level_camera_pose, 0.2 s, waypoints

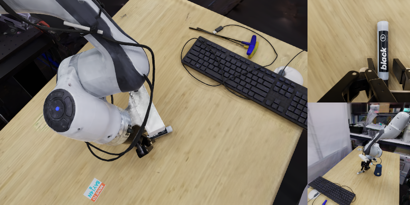R -27 673 235, 40 90 18, 41 1 -91, 35. Camera 696, -1 89 45, 100 1 0
R493668309540590518541501409035

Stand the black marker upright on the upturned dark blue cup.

R494669308541589519540500409035
